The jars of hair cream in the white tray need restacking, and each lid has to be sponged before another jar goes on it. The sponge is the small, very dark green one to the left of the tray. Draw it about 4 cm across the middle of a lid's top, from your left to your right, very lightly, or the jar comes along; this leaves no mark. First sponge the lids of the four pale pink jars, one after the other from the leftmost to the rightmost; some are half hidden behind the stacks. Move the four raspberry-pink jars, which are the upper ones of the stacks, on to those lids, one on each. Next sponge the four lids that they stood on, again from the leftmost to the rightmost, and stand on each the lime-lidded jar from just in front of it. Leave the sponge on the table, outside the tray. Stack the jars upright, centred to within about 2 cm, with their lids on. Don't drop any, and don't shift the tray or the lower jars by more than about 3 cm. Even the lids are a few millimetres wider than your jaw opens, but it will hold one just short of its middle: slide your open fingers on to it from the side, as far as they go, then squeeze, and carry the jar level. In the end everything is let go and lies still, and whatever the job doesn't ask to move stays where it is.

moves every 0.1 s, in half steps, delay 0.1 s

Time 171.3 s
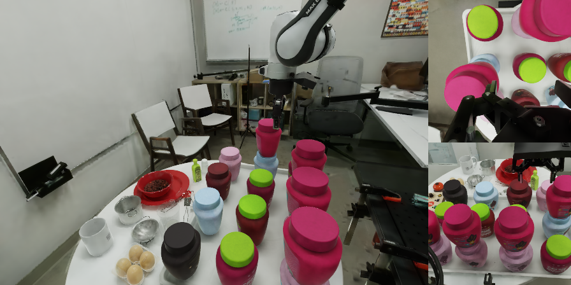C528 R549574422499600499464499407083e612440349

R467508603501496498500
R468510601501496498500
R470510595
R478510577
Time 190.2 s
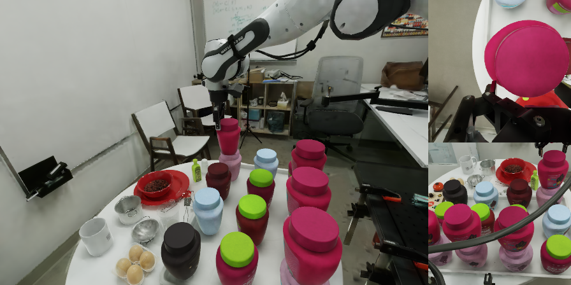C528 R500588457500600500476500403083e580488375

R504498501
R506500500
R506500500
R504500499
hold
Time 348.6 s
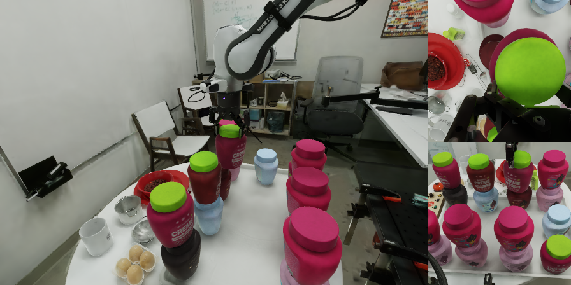C528 R504580414497600498590502456080e595456362

R450516530504504493490
R455516530504504493490
R462514526504504493490
R474520523504506493490
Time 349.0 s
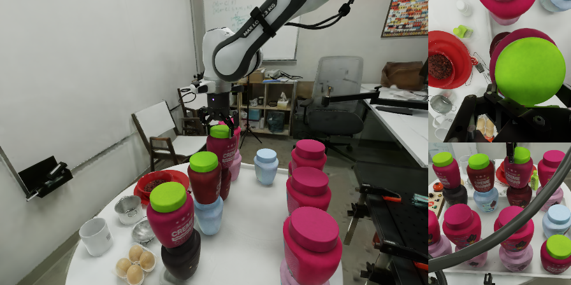C528 R497581416497600498590501456080e591461365

R484524518504506493490
R491526516504506493490
R495524515504504493490
R496522513504504493490
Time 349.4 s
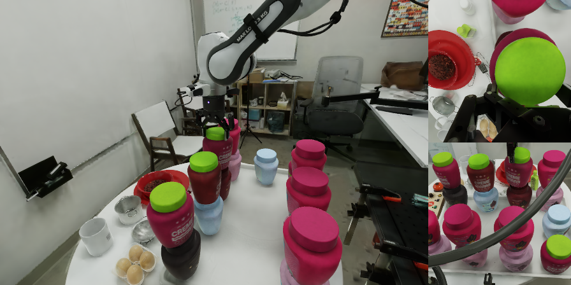C528 R494585417498600497590501456080e588465366

R496518513506504494490
R498518512506504494490
R501518511506504494490
R503514509506504495490
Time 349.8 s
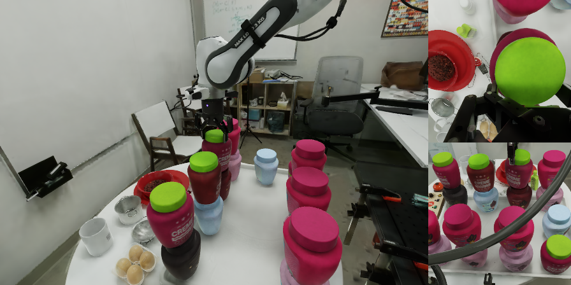C528 R493587418498600497590500456080e587467367

R503510509506504495490
R503508509506504495490
R503508509506504495490
R503508509506504495490
R503508509506504495490
R503508509504504495490
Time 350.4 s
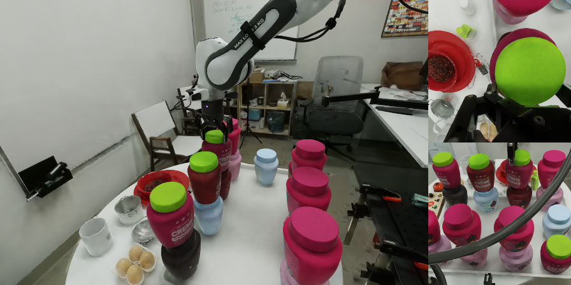C528 R493587418499600499589500455080e586467367

R502506507
R505506506
R505504504
R506504502
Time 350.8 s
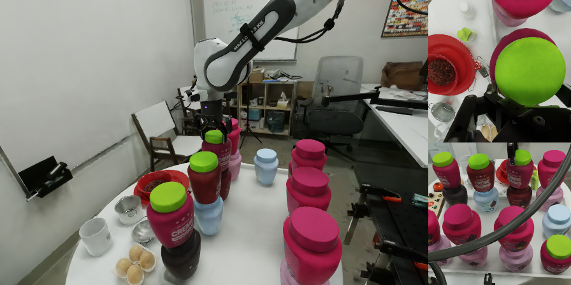C528 R493587419500600500589500454080e586468367

R504504501
R504504499
R504504499
R504504499
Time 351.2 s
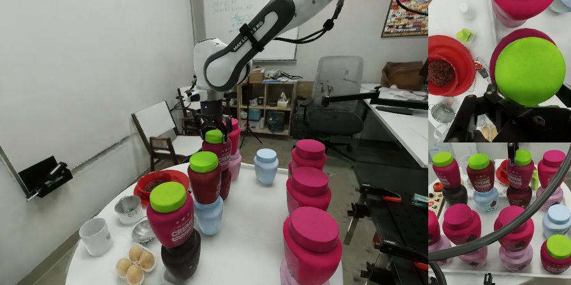C528 R493587419500600500589500454080e586468367

R504504499
R503504499
R503504499
R503504499
R503502499
R503502499
R503502499500500500514
R503502499
R503502499
R501502496
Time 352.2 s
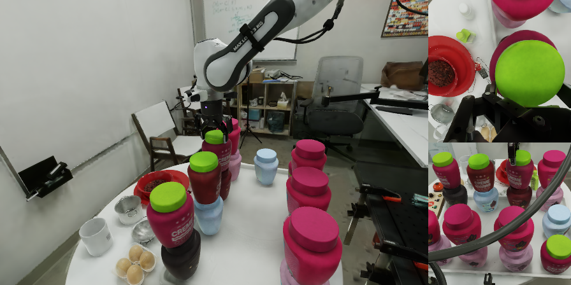C528 R493587419501600500589499454083e586468367

R501502496
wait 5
R495500490
R490500484
R491500482
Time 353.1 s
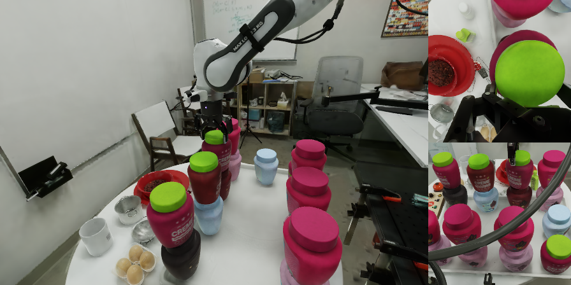C528 R493588418501600500589499454083e585468366

R489498482
R489498482
R488498479
R486498477
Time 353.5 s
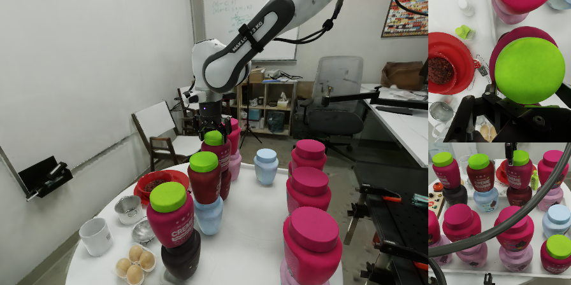C528 R492588416501600500589499454083e585468366

R486498477
R489498482
R494498487
R496498492
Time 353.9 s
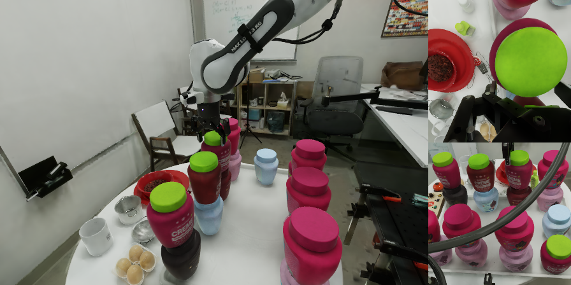C528 R491588414501600500589499454083e584468365

R498498493
R497498495
R498498493
R497498495
R497498495
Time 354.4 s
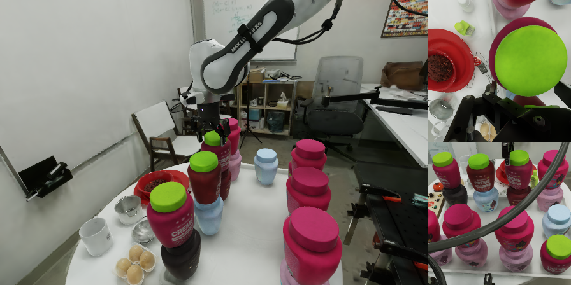C528 R491588414501600500589499454083e584468365

R497496497
R497496497
R498496499
hold
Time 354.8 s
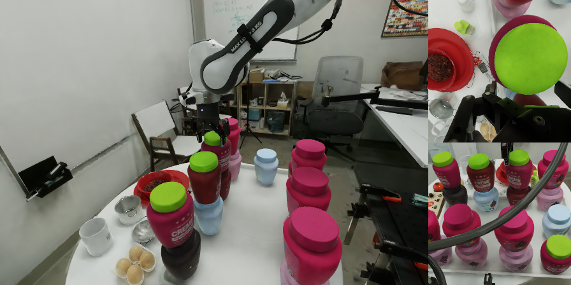C528 R490587413501600500589499454083e584468365

hold
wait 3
R499484497
R497466495
R497438495
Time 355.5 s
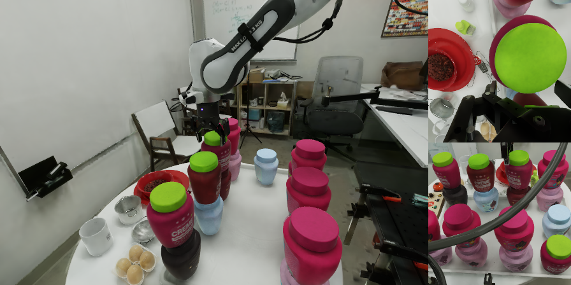C528 R490585414500600501589501454083e585466364

R500416494
R534428498497516497500
R565450506497532497500
R591474510495544496500
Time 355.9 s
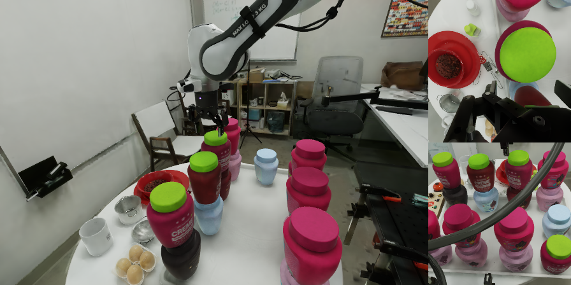C528 R491576415499600503586502449083e588462362

R608490516492550498500
R608496518494554500500
R603496518495554503500
R599500519495554503500
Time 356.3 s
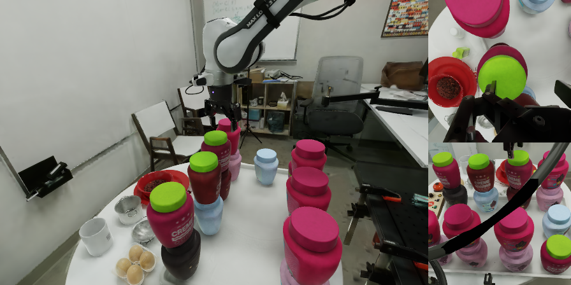C528 R508575419502600502568500427083e595455361

R595504518497554503500
R589520518497556503500
R583534516497556503500
R579546515496556505500
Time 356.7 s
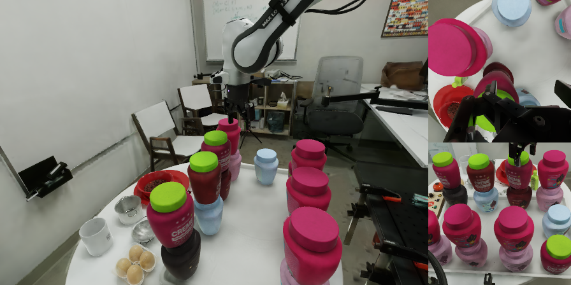C528 R520577423502600502549500413083e599452360

R575552515496554505500
R575552515497554503500
R577550516497554503500
R574548517497556503500
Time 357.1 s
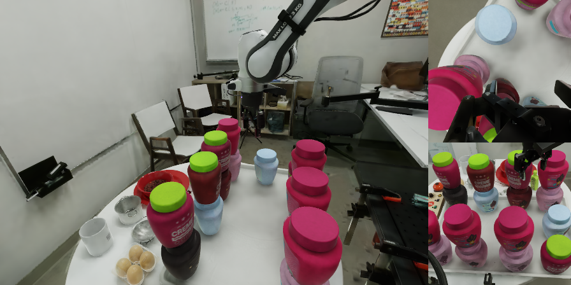C528 R532586425502600501524500403083e601451361

R574548517497556503500
R574548519499556504500
R574550519499556504500
R574552519499554504500
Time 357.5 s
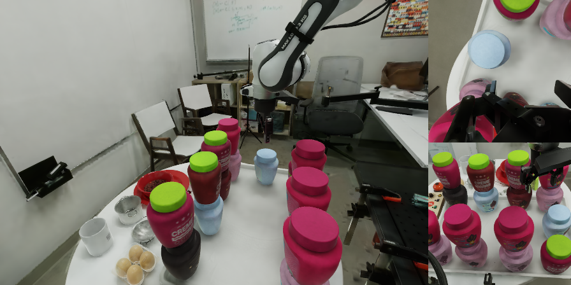C528 R544593428501600501497501400083e602451362

R573556521499554504500
R572558523497554501500
R572562525497556501500
R569562526499556502500
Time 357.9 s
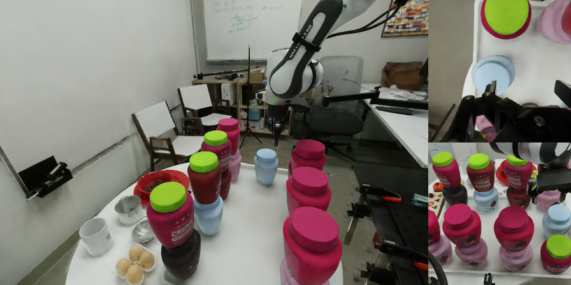C528 R557600430501600500470500405083e603452364

R565560527499552502500
R547548523499540502500
R539542521499528502500
R531536520499518502500
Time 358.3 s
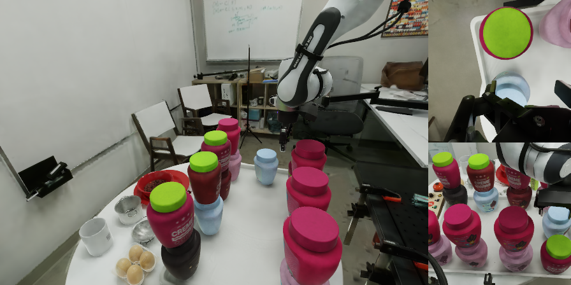C528 R566606432501600500450501413083e603454367

R527534519499514502500
R524530518499510502500
R520528517499508502500
R514524515499506502500
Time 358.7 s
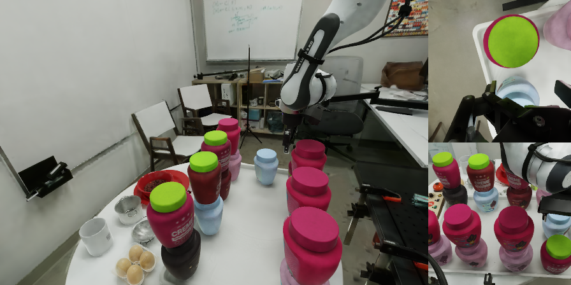C528 R571609434501600500446501416083e603455369

R510524514
R510524514
R510524514
R511524512
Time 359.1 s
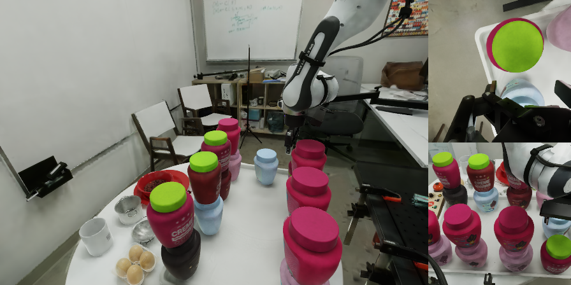C528 R574611434501600501444501417083e603456370

R506520513
R501518511
R497516510
R495514509
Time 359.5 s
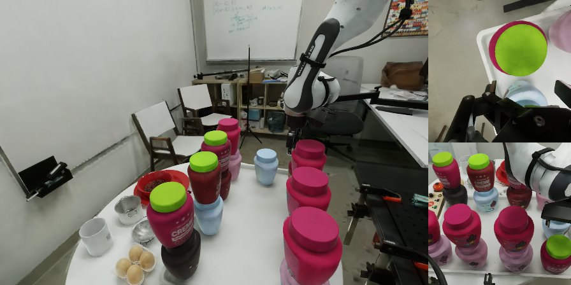C528 R575611434501600501444501417083e604457371

R495514509
R495514509
R495512509
R494510511
R495506509
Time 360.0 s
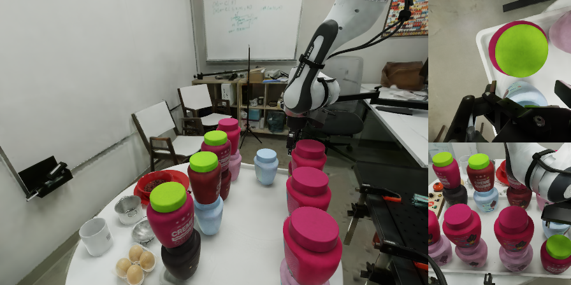C528 R575613435500600500444500417083e603457372

R496504507
R497500503
hold
hold
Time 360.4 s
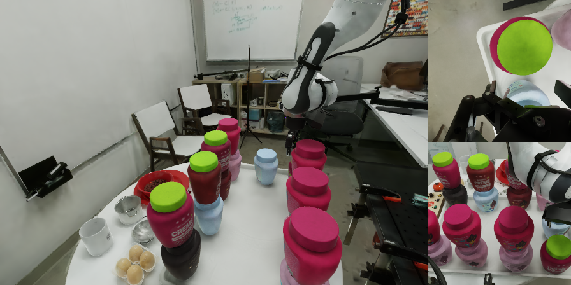C528 R574613436500600500445500417083e603458373

R501498496
R501498496
R501498496
R501498496
R501498496
R501498496
R501498496
R501522492498494499500
R502546488498488499500
R502568488498486499500
R504576495500486500500
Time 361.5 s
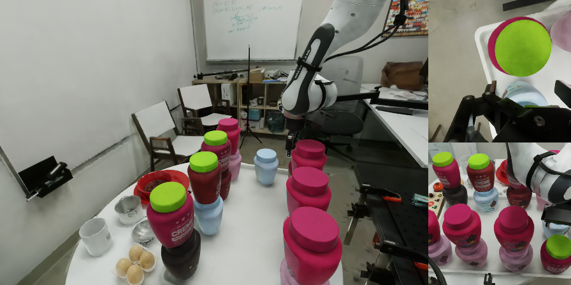C528 R574618433500600498448499414083e602461375

R501572504502488501500
R501552509504490501500
R503534511504494501500
R510516507
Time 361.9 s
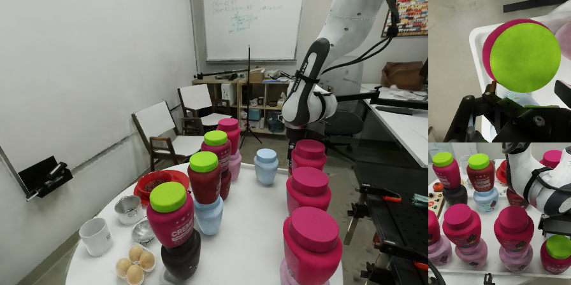C528 R575625432501600498452499412083e601465378

R513504504
R516498503
R517496499
R514496496
